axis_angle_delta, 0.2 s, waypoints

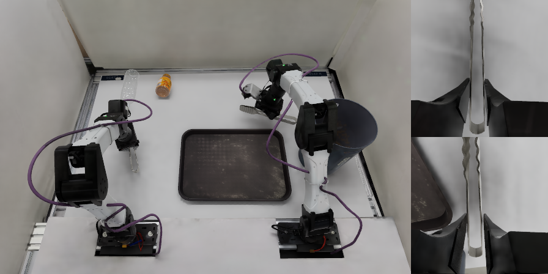R 458 -229 59, 7 20 -98, 96 -27 1, 21. L 321 328 51, 36 11 -93, 30 -95 1, 21. Camera -179 21 945, 52 2 -86, 0 -100 -2

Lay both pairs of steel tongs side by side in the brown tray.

right position: -2.4 1.5 1.6; rotation: 0.03 -0.15 -0.99 11.0; gripper: 0.0
left position: -0.5 -4.0 2.4; rotation: -0.39 -0.78 -0.49 2.8; gripper: 0.0
